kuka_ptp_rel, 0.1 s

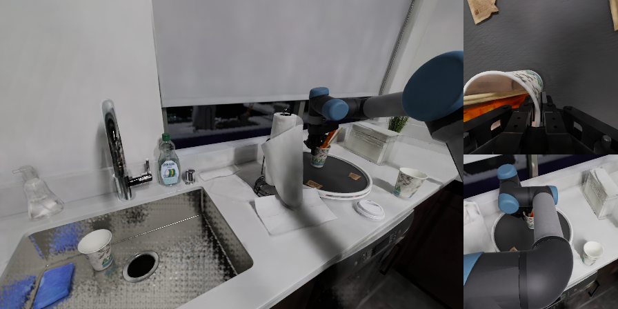R joints -198 -46 62 -110 -101 161, 774 -157 109, 0 -21 -98, -2 98 -21, 7. Camera 149 558 465, 84 -36 -42, -37 -93 4

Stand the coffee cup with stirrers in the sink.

PTP_REL {A1 0.01, A2 -1.00, A3 0.06, A4 0.93, A5 0.01, A6 -0.12}
